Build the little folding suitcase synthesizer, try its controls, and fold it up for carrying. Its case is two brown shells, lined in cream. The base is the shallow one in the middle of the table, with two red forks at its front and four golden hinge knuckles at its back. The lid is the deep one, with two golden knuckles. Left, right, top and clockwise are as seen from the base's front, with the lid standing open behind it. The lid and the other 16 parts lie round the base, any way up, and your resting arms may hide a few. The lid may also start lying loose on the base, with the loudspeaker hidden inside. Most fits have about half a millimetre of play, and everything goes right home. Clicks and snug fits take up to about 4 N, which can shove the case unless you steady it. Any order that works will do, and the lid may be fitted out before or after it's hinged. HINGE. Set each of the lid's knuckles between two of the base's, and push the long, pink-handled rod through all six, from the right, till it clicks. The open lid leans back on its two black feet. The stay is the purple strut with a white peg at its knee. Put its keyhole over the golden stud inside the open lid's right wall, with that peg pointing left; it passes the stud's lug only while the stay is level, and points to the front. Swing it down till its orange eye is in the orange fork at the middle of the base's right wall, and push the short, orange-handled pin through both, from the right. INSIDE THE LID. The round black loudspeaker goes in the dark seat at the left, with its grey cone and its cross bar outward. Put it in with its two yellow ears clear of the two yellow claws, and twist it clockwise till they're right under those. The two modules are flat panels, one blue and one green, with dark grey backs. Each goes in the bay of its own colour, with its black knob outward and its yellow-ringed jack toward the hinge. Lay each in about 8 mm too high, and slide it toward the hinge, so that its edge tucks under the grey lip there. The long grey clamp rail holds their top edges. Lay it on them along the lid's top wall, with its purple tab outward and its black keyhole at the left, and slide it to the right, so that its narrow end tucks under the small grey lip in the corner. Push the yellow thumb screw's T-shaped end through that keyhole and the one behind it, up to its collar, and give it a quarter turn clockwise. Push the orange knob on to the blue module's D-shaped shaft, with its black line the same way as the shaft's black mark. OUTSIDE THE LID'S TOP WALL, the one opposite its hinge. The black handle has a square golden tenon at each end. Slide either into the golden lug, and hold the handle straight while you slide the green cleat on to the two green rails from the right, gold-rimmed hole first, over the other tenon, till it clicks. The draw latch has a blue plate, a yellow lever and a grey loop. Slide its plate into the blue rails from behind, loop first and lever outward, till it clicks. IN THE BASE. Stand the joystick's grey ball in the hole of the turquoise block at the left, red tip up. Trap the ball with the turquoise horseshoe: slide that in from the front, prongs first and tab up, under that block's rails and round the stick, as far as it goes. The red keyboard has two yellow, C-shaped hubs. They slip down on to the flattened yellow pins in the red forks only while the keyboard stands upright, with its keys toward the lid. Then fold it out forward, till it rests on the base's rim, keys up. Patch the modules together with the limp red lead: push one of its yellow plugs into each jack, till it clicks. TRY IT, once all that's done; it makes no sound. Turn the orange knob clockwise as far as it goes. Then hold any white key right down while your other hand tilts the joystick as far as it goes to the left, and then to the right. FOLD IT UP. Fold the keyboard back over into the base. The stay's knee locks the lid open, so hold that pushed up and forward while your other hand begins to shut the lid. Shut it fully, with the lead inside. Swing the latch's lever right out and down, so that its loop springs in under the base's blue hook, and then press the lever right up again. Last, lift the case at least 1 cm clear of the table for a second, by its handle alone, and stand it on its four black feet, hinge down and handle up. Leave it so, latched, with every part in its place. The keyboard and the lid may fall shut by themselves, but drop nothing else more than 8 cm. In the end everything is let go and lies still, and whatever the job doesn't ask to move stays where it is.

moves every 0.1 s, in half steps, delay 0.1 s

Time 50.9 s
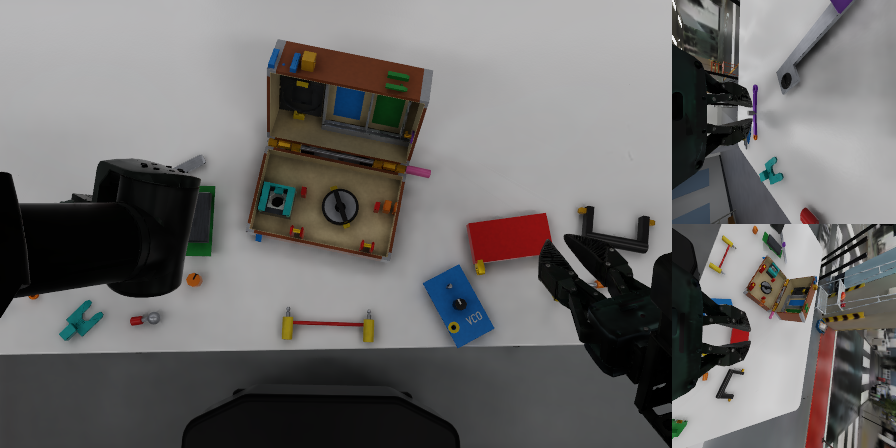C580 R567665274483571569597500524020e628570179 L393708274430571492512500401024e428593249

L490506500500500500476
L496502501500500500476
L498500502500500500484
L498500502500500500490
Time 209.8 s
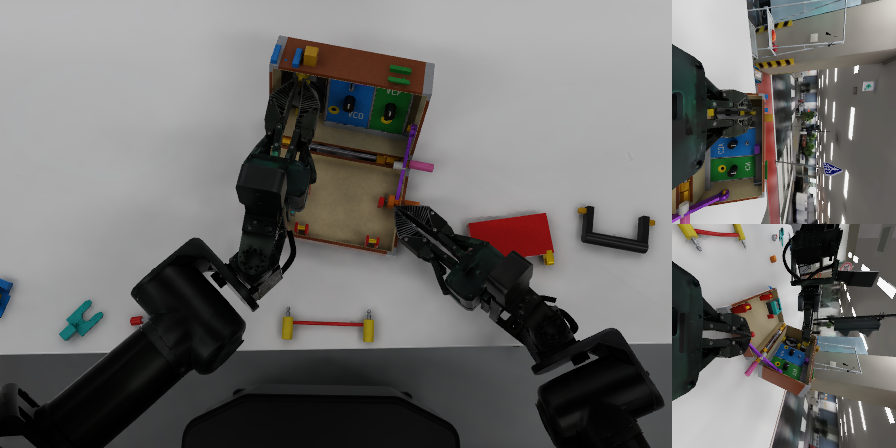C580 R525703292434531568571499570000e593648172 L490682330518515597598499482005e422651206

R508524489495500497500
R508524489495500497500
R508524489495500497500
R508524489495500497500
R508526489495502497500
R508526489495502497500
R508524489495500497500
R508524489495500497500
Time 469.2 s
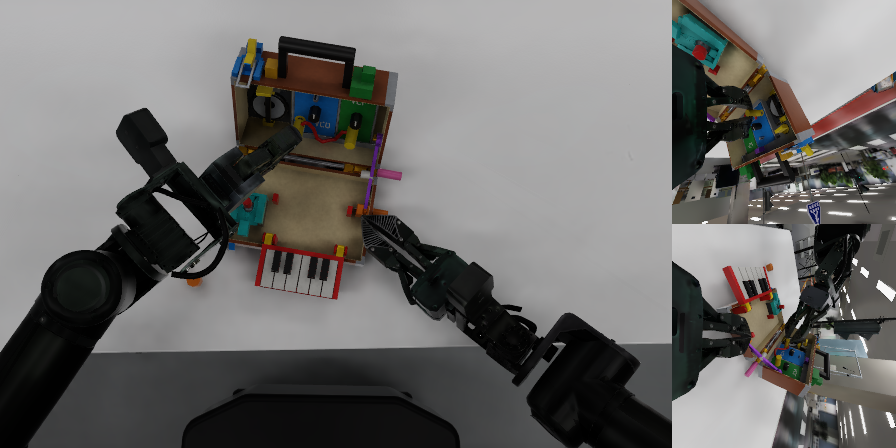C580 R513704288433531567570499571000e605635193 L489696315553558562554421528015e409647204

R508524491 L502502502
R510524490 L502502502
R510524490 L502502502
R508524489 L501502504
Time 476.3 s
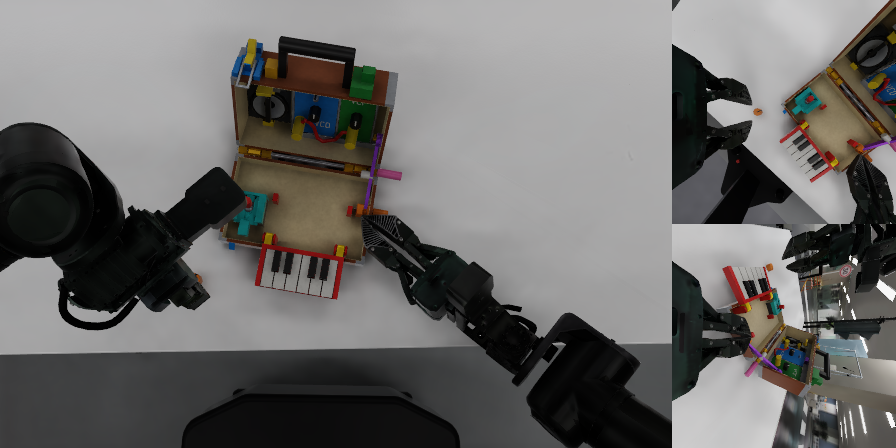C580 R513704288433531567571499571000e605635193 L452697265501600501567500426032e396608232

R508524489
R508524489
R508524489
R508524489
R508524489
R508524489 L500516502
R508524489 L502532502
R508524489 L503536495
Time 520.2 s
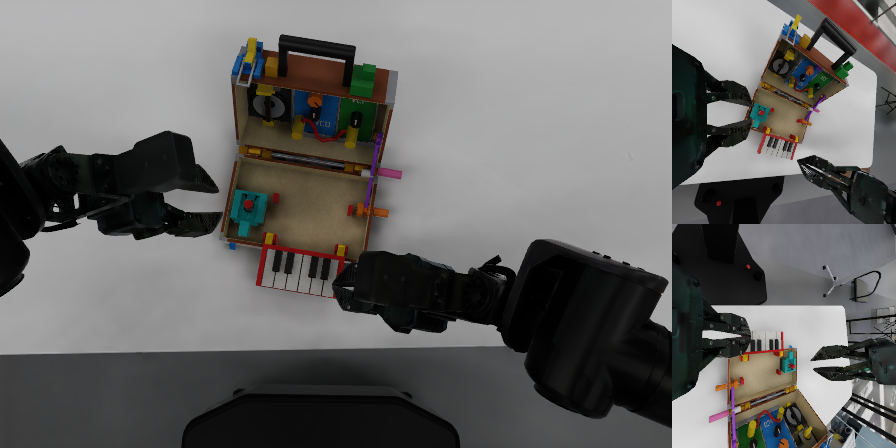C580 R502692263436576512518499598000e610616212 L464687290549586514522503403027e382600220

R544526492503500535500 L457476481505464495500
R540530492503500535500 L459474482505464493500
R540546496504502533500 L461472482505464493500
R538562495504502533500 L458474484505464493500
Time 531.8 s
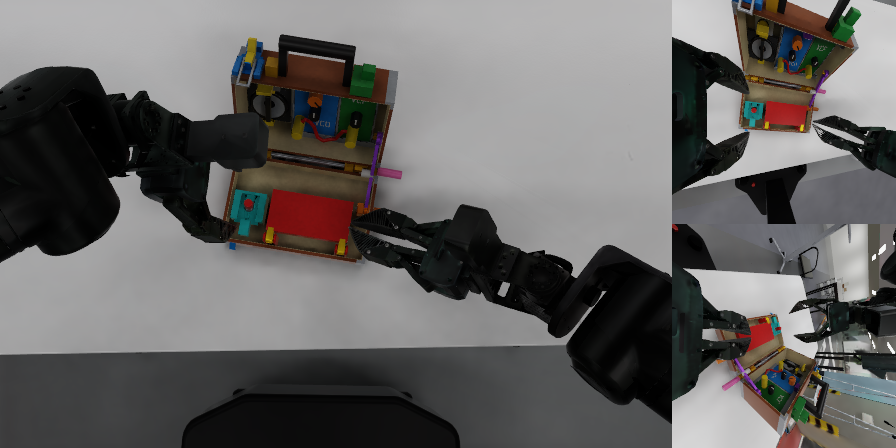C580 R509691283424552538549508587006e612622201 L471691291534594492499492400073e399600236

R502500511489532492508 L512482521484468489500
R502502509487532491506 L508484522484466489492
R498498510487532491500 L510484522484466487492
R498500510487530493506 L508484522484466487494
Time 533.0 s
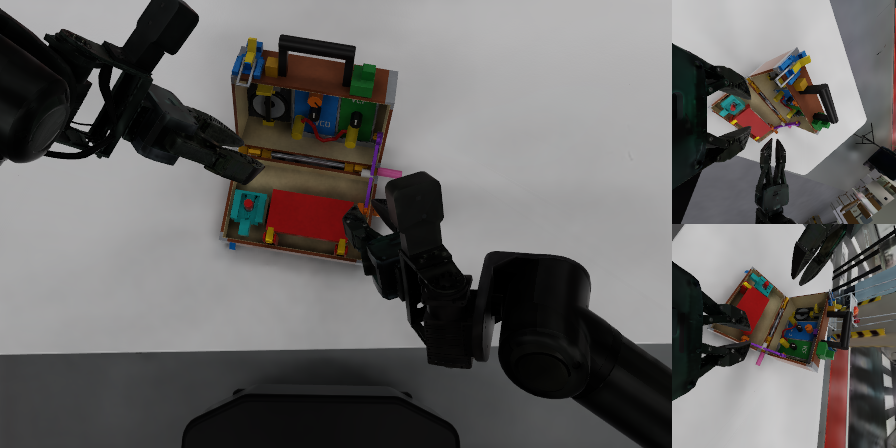C580 R513694290476577559596509527022e597635207 L477681303563578496556452432055e406608238

R503504515487534491500 L510484520482466486492
R501502515487534491500 L510482520482466486494
R499502514487534493500 L508482520482466486500
R503504515487534493500 L510482520483468484500
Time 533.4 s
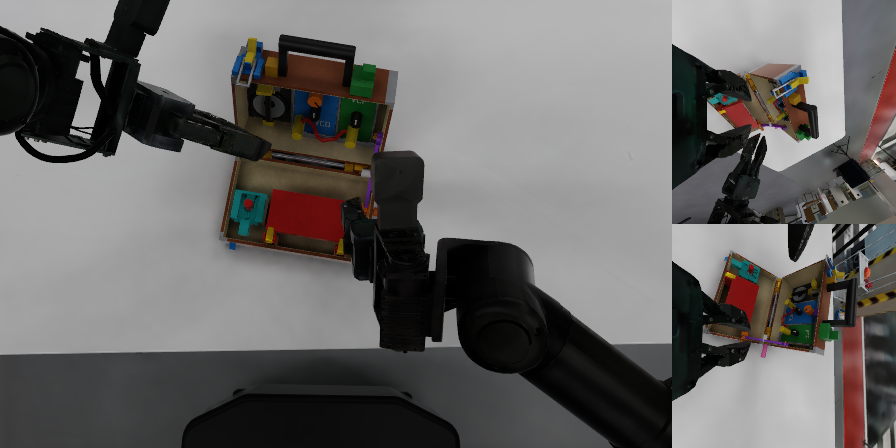C580 R515695293499584554600503498022e585640212 L479677307570571504566438456048e409612238

R502504513487534491500 L508484520482466486500
R500502508493518495500 L509484518482466486492
R493500505 L511482518483468484492e493520486
L509486518482468486494e487520483
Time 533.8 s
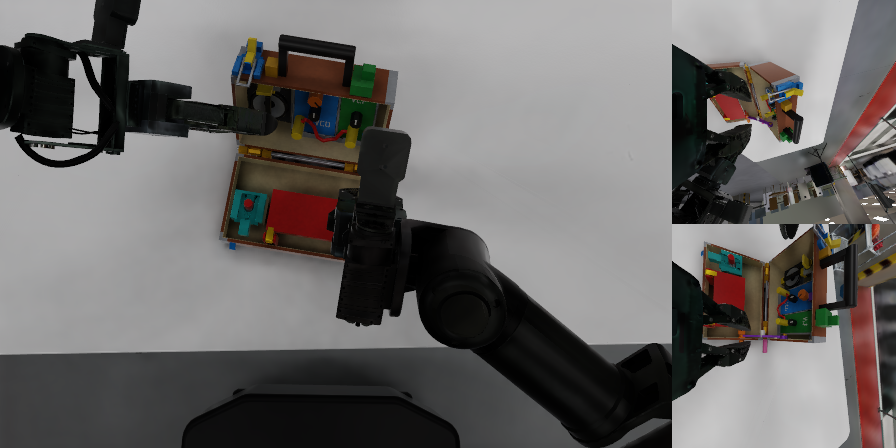C580 R515695294509587549599499484022e577642214 L482674311574566512566429477045e410616237

L500494518484466491500
L501494516484466489500
L505490515484468487500
Re511490508 L507486516484468487500
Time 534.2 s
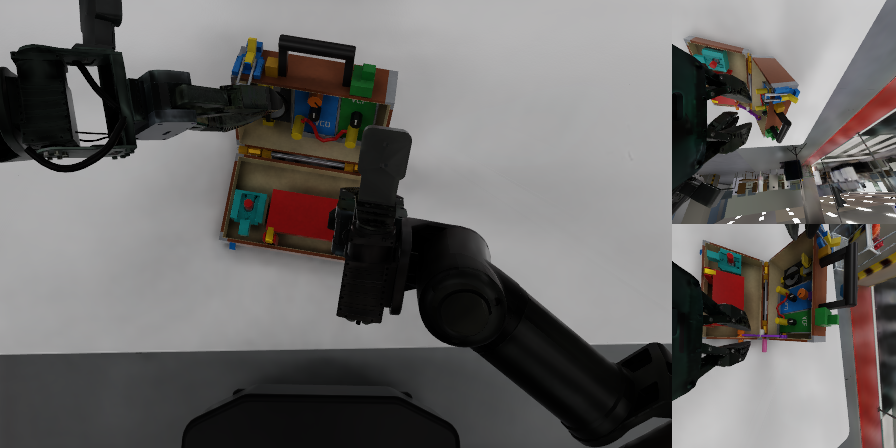C580 R516695295509587549599499484022e578642215 L484670316576561524561421505041e408623231

Re513488509 L507488516482468486500
R506500501 L507488514482468486500
L509488514484468487500
L512486513484470487500
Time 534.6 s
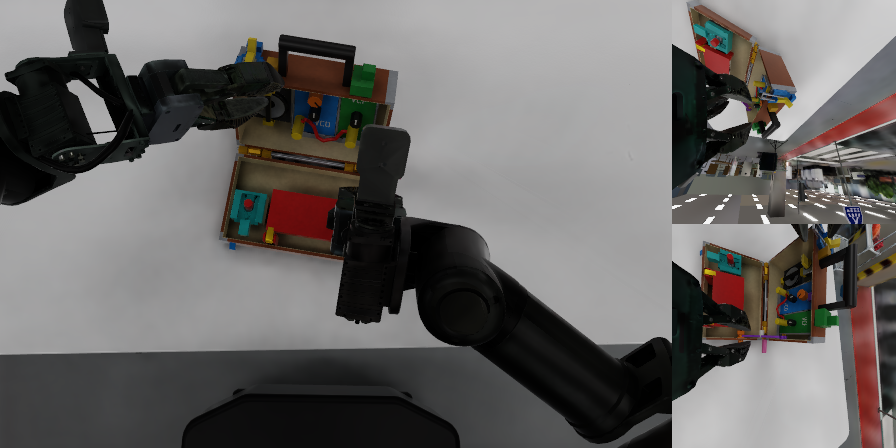C580 R515695295509587549599499484022e578641216 L485668319574558534551418527041e407630225

L514484513484470487500
Re513486509 L516482513484470487500
Re514486511 L514482513484470487500
L512482513486472487500
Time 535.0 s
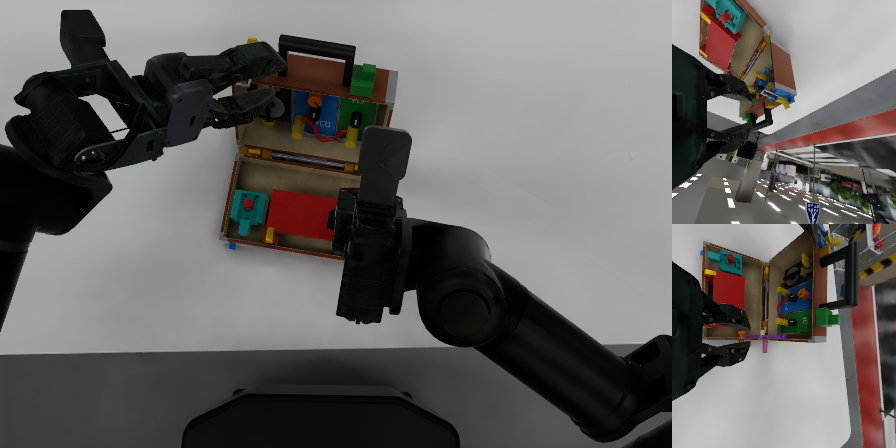C580 R516695295509587549599499484022e579640217 L487665324569556545533420549041e410638219

L512484511488476489500
L511488508491480492500
L509488508491482492500
Re512486511 L509488506491484492500
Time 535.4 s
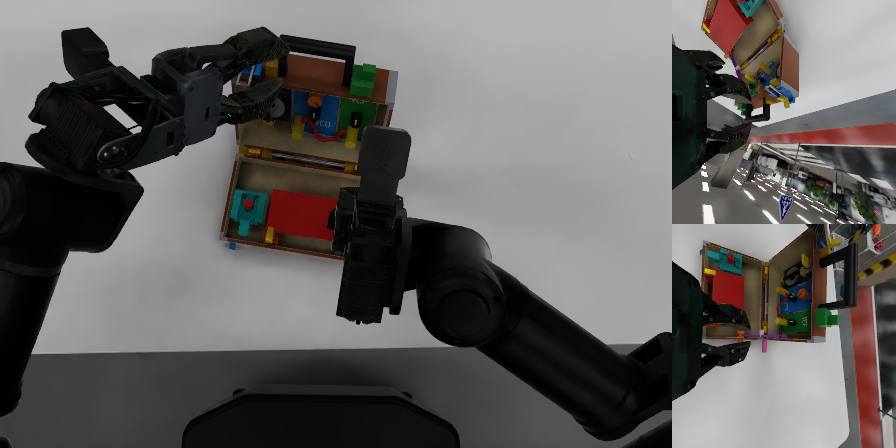C580 R515695295509587549599499484022e580639217 L489662326565556551519422560041e414642216

Re514484511 L509488508491482492500
L507490507493486493500
L506492501497494495500
hold
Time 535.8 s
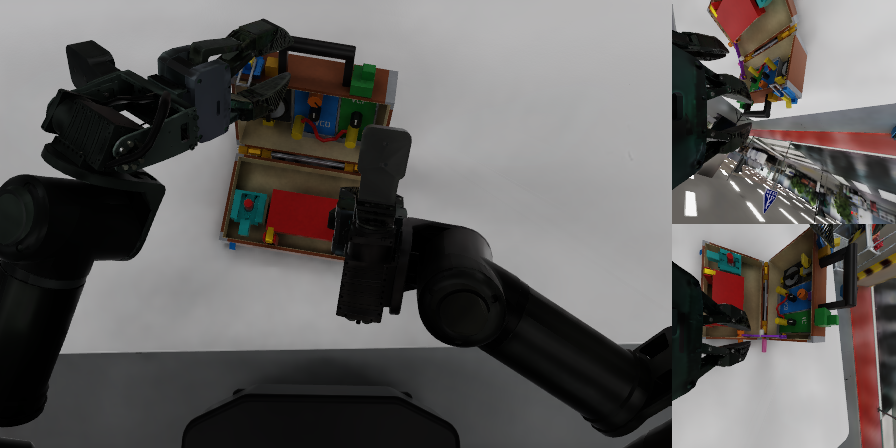C580 R516695295509587549599499484022e581637218 L490661327563556555511425565041e417645215

hold
hold
hold
hold
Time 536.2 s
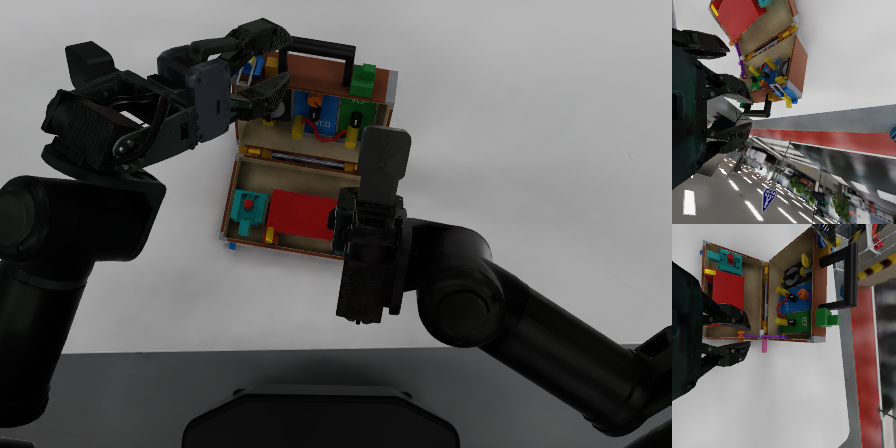C580 R516695295509587549599499484022e581637219 L490661327562556555510425565041e418645215

hold
R500516508502502500500 L510510510500500500495
R501530516 L519516518500500500495
R504534513 L521516516
R502526511 L518512514
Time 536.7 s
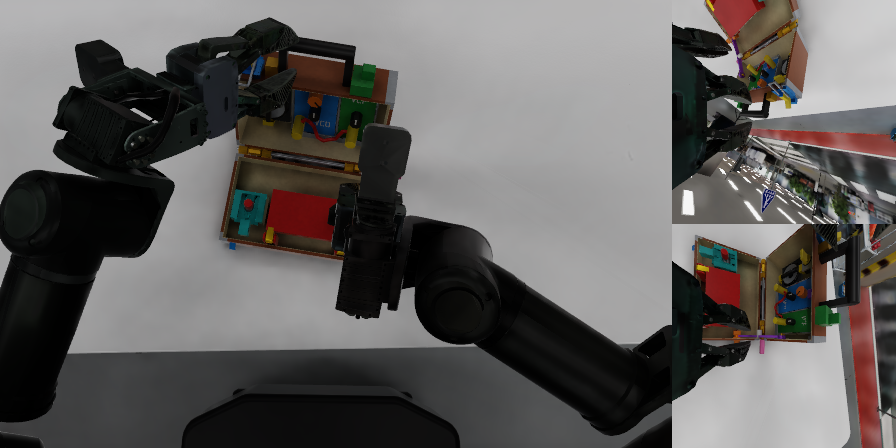C580 R516699297509586550599499483022e580637219 L492663329562556555510425565037e420644216

R502520509 L516512513
R500516508 L514510511
R501512506 L511506508
R499506504e504490509 L509506508e494490511
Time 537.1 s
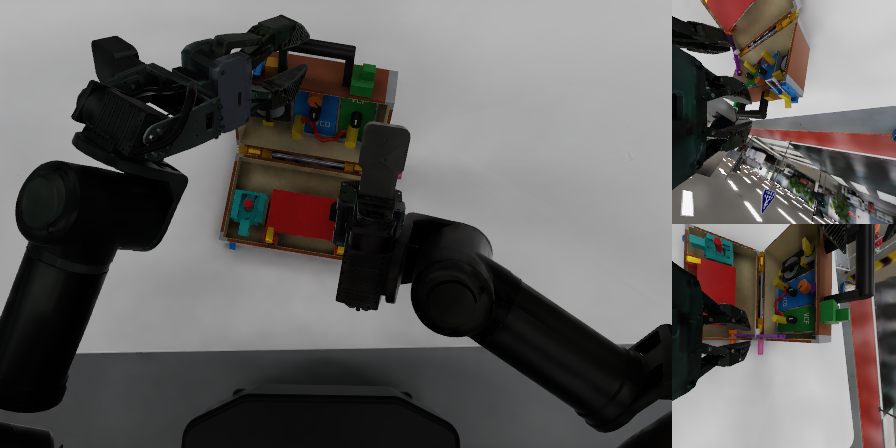C580 R516702299509586550599499483022e580637219 L495665331562556555510425565036e421644218

Re506490509 L510506510e491488513
R504500503 L506510511
L504508509
R502502500500500500478 L503504505
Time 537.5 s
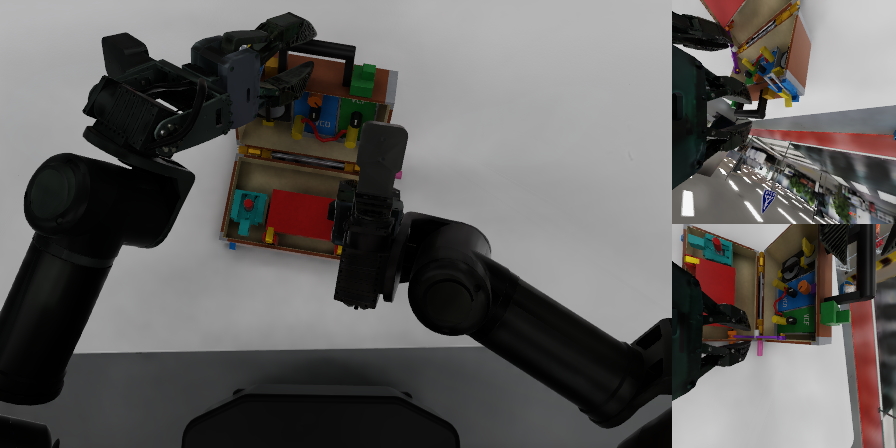C580 R516702299509586550599499483022e580636220 L496667333562556555510425565036e421642220

R502502500500500500478
R502502498500500500486
hold
hold
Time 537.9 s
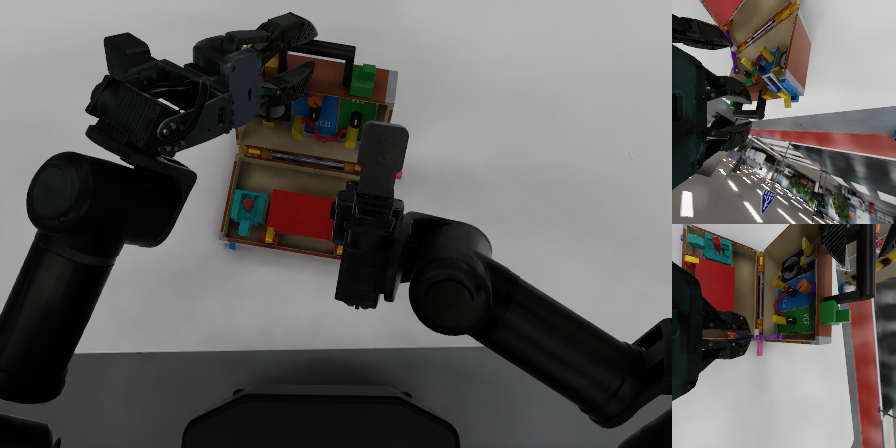C580 R516702299509586550599499483004e580637220 L497667333562556555510425565036e422642220

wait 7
R500498500506500499497
R500496498511500498497
R500494498515500499497
R498494498519500498497
R499494496517500497497 L500500500500500500493
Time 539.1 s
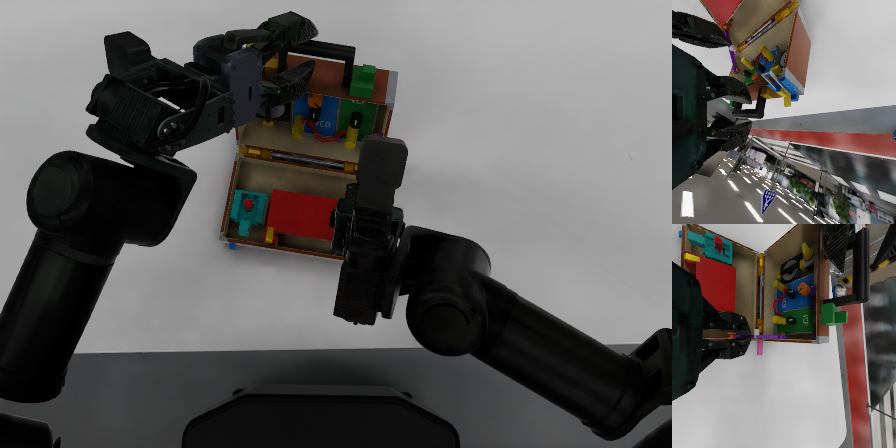C580 R516702299510581557599500483004e581638218 L497667333562556555510425565036e422642220

R499496496515500499497 L500500500500500500493
R498496498513500498497 L498498498500500500485e487494502
R499496496511500498497 L498498498500500500488e485494501
L496500499502500502484
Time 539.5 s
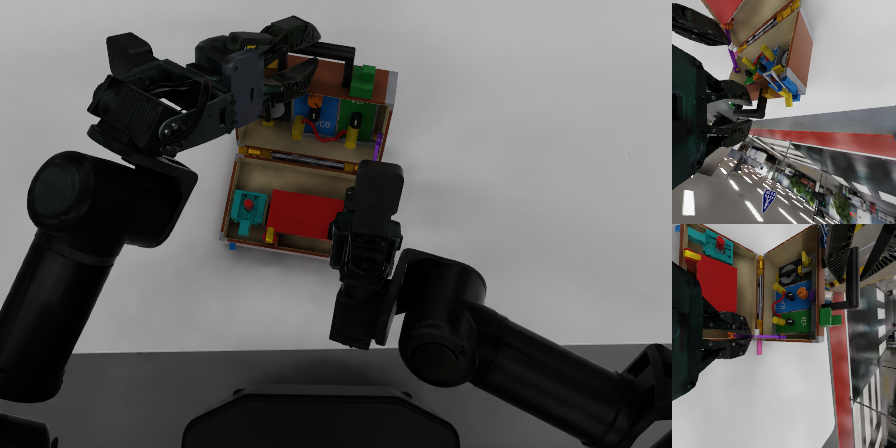C580 R516701298511575565599500483004e582640214 L497667333563555555510425565026e421642220

L498498500500500500489
L498500500500500500493
L498500500500500500494
L498500500500500500494
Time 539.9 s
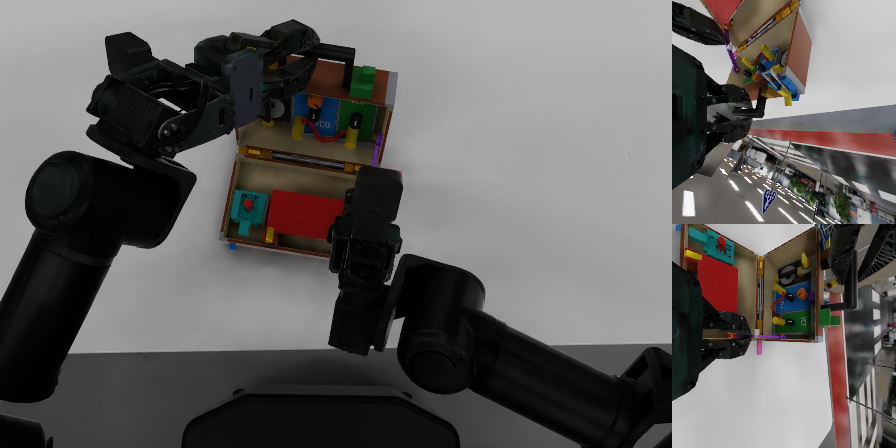C580 R516701298511574566599500483004e583640214 L497666333563555555510424565018e420641220

L498500500500500500494
R500498500504500499497 L496498497500500502490
R500498500508500500497 L497498493
R500498498511500498497 L498496491
R500498498513500496497 L498494489
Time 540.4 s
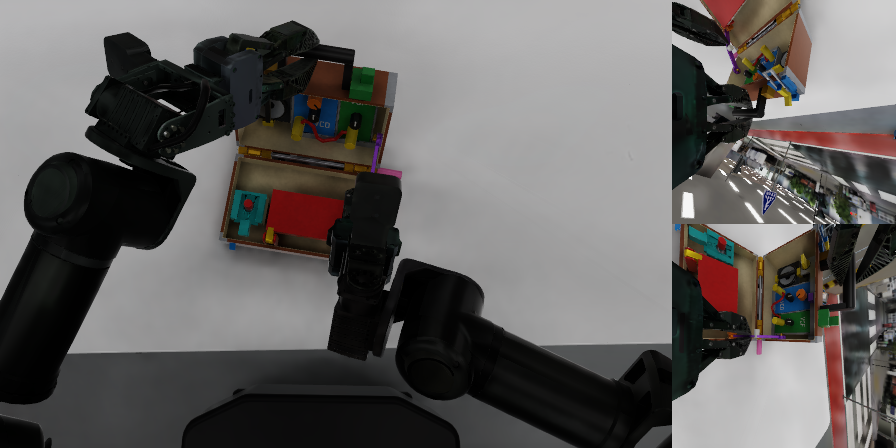C580 R516701298512571569599500483004e583641213 L497666332562556555511425565018e420642220

R499498496515500497497 L496494487498500500490
R499498496517500497497 L497492485
R499498496513500498497 L498494491
R501500496510500500497 L498496491
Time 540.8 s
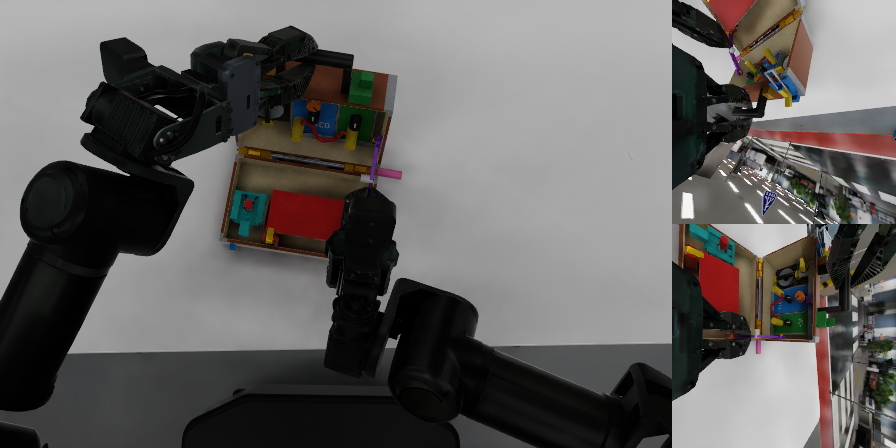C580 R516700297513564576599499483004e582643210 L497665330562556554511425565018e419642219

R500498498513500498497 L496494487498500500490
R500498498509500498497e494516478 L498496489
Re493512482 L499498496
hold
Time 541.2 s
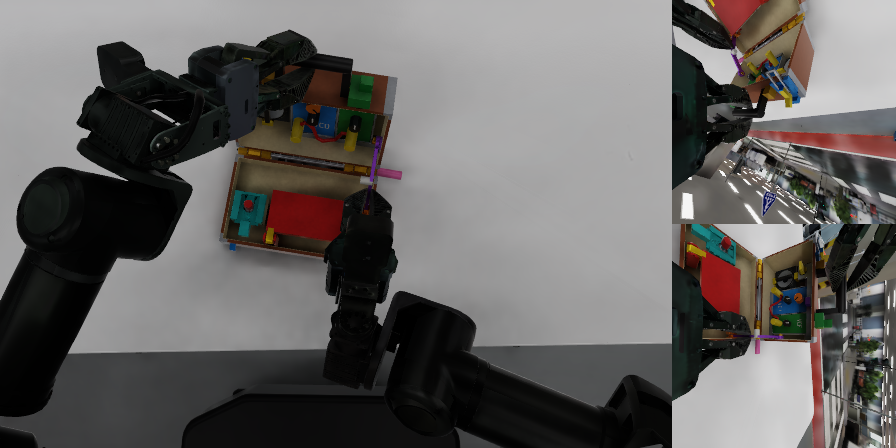C580 R515700296514558580599499483004e582645207 L496664328562557554511425566018e418643218

hold
hold
hold
hold
hold
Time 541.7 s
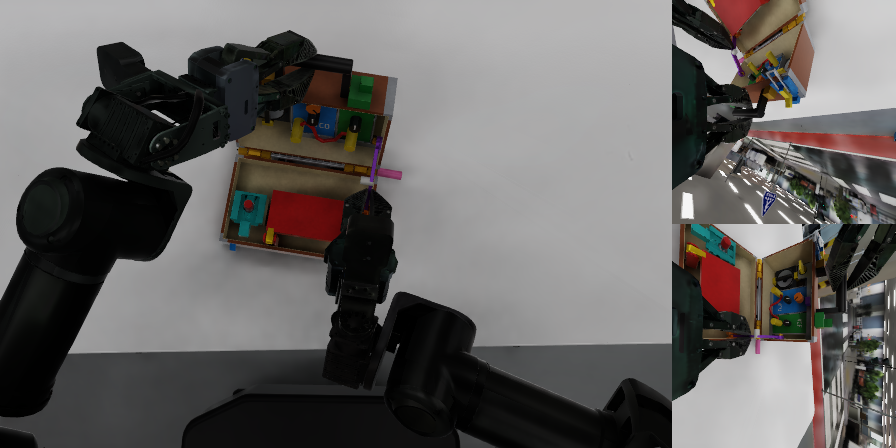C580 R515700296514558580599499483004e582645206 L496664328562557554511425566018e418643218

R500500500500500500514
R500500500500500500514
R500500500500500500512
R498502500500500500505
hold
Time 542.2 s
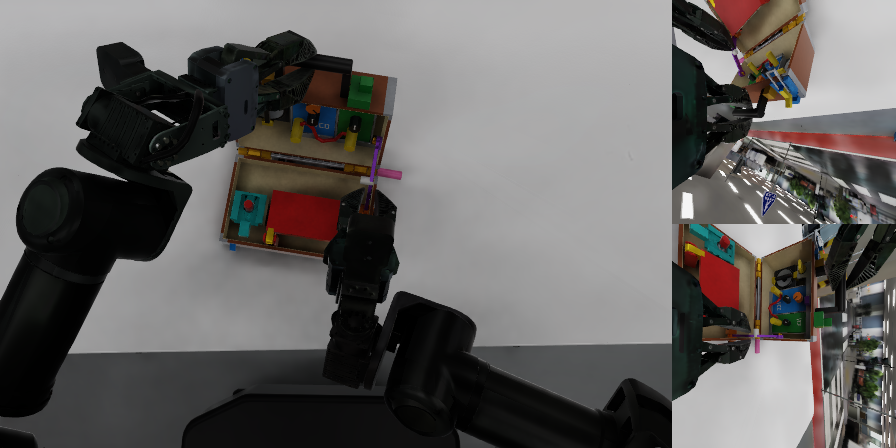C580 R516700297514558580599499483016e582645206 L496664328562557554511425566018e418643218

hold
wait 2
R503484474
R508468451
R523466443500492502500
